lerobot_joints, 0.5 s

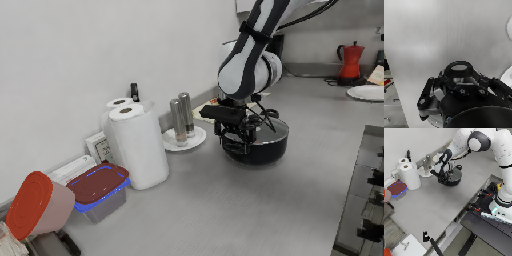R joints 12 39 -9 -116 17 152 81, 589 36 102, 0 7 -100, 100 -2 0, 83. Camera 258 596 529, 60 -66 -45, -78 -62 -13
{"j1.pos": 12.0, "j2.pos": 38.7, "j3.pos": -9.0, "j4.pos": -115.6, "j5.pos": 17.1, "j6.pos": 152.2, "j7.pos": 80.7, "grip.pos": 94}

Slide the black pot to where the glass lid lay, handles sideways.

{"j1.pos": 12.3, "j2.pos": 38.3, "j3.pos": -9.1, "j4.pos": -116.1, "j5.pos": 16.8, "j6.pos": 152.7, "j7.pos": 80.9, "grip.pos": 49}
